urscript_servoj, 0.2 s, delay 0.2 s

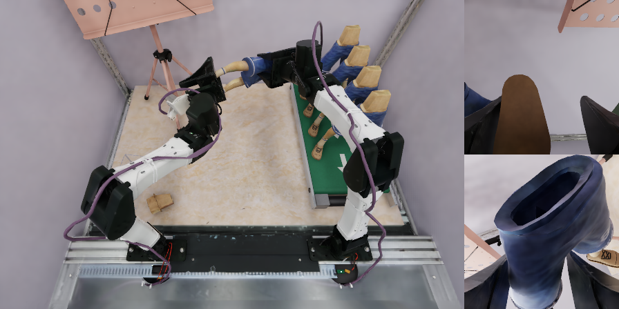R joints 18 111 105 -14 -11 95, 535 -61 322, 82 47 -33, -37 -1 -93, 59. L joints -38 90 68 32 -49 -95, 442 97 377, 97 21 10, -14 20 97, 75. Camera -117 19 860, 50 3 -87, 0 -100 -4
servoj([0.3200, 1.9303, 1.8320, -0.2521, -0.1962, 1.6566]) # right
rq_move(93) # right
servoj([-0.6597, 1.5748, 1.1787, 0.5593, -0.8633, -1.6657]) # left
rq_move(49) # left

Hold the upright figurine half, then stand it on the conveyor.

servoj([0.3215, 1.9042, 1.8403, -0.2134, -0.2039, 1.6704]) # right
rq_move(205) # right
servoj([-0.6652, 1.5012, 1.0690, 0.4996, -0.8786, -1.6643]) # left
rq_move(46) # left
